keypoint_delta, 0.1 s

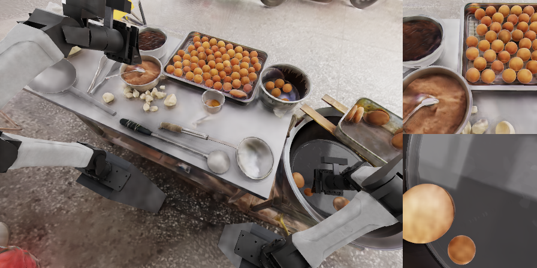R 530 855 139, 3 98 21, 99 0 -12, 56. L -219 422 481, 29 67 68, 92 1 -40, 42. Camera 946, 0 89 45, 100 0 0

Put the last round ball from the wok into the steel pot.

R501519518487503448484505500 L500500500496500502504500498
